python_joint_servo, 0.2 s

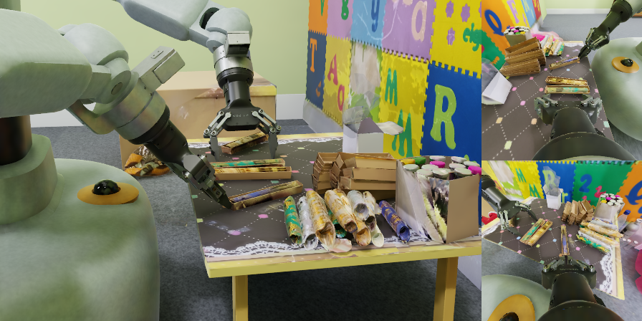R joints -61 49 -30 115 58 -28 49, 367 -62 14, 61 21 -77, 34 -94 1, 9. L joints 25 -43 36 -77 -17 5 56, 442 119 8, -2 -64 -77, -100 3 0, 101. Camera 229 -835 332, 20 93 -30, 98 -21 0
right.servo_j([-1.057, 0.856, -0.523, 2.013, 1.014, -0.492, 0.855])
right.gripper.move(0.009)
left.servo_j([0.431, -0.749, 0.636, -1.350, -0.303, 0.085, 0.984])
left.gripper.move(0.101)

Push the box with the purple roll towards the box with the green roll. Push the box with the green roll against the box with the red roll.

right.servo_j([-1.006, 0.825, -0.570, 2.044, 1.066, -0.478, 0.888])
right.gripper.move(0.010)
left.servo_j([0.430, -0.796, 0.639, -1.360, -0.293, 0.129, 0.971])
left.gripper.move(0.102)
